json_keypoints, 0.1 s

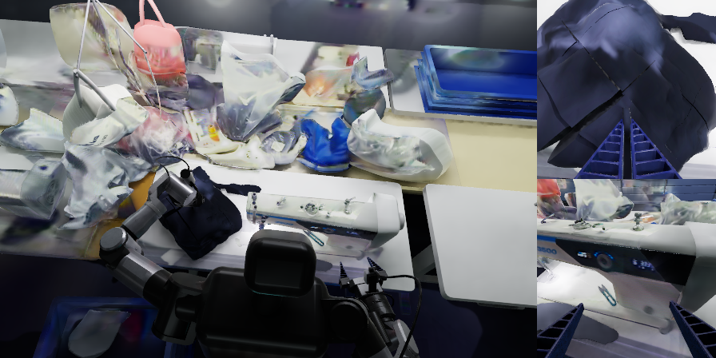R 243 -314 217, 93 27 -27, 28 -96 -1, 103. L 448 343 141, 29 2 -96, 10 -100 0, 10. Camera -154 -4 1401, 52 3 -86, 9 -100 2
{"right": {"points": [131.4, -346.4, 249.4, 225.6, -255.0, 217.9, 259.5, -373.6, 216.9]}, "left": {"points": [413.0, 340.3, 255.7, 449.8, 328.6, 141.2, 446.9, 358.0, 141.0]}}

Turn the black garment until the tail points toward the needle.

{"left": {"points": [412.3, 349.2, 254.5, 447.8, 339.1, 139.9, 447.6, 359.1, 139.8]}}
